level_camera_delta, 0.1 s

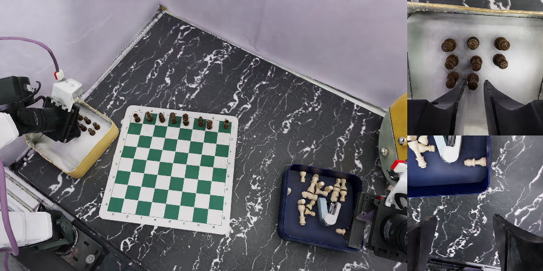R 321 611 45, 8 95 31, 97 0 -26, 69. L -364 727 339, 29 83 48, 87 -2 -50, 21. Camera 768, -1 92 40, 100 1 0

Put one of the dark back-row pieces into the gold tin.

R500500500500500500501 L503463488493498499499
